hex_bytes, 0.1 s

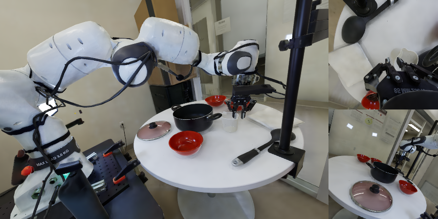R 315 326 569, -11 99 2, -97 -12 23, 32. Camera 399, -8 33 94, 97 23 0

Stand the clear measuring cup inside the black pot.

800800800800800800ABE
